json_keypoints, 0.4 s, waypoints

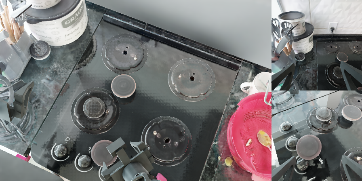R 309 -31 102, 38 63 -68, 87 -50 2, 89. L 341 252 299, 93 0 -37, 0 -100 0, 89. Camera 166 -144 1013, 35 15 -93, 40 -91 0
{"right": {"points": [263.8, -106.7, 183.6, 261.7, -3.8, 101.2, 356.5, -58.2, 103.4]}, "left": {"points": [229.5, 251.5, 343.7, 341.0, 197.3, 299.0, 340.7, 306.5, 299.2]}}

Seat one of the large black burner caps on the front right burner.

{"right": {"points": [275.8, -81.4, 150.0, 248.1, 12.0, 61.2, 352.3, -21.3, 61.0]}, "left": {"points": [229.0, 250.9, 346.2, 340.1, 196.0, 301.5, 340.7, 304.8, 301.6]}}
